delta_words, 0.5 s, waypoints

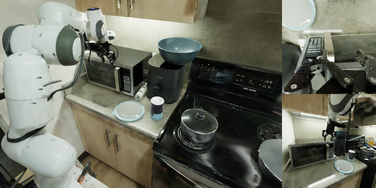R -224 451 1006, 7 97 23, -87 -5 49, 66. Camera 771, 0 58 82, 100 0 0

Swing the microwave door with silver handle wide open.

R right 15 up 3 away 31 ccw 1 tipright 2 close 5
